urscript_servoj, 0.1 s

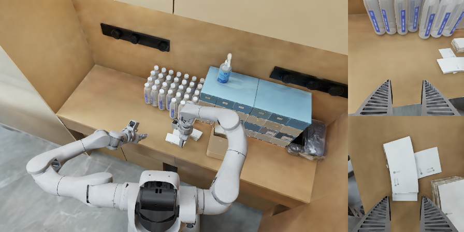R joints 49 -22 -124 -86 96 -60 5, 480 -104 25, 0 0 -100, 88 -47 0, 67. L joints 15 85 52 -139 -103 37 38, 484 177 113, 56 -25 -79, -41 -91 0, 66. Camera -166 -39 1351, 54 1 -84, 6 -100 3
servoj([0.8561, -0.3839, -2.1676, -1.5080, 1.6718, -1.0462, 0.0861]) # right
rq_move(112) # right
servoj([0.2630, 1.4815, 0.9059, -2.4294, -1.8035, 0.6420, 0.6572]) # left
rq_move(114) # left

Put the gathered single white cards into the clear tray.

servoj([0.8525, -0.3855, -2.1695, -1.5060, 1.6711, -1.0442, 0.0883]) # right
rq_move(111) # right
rq_move(112) # left
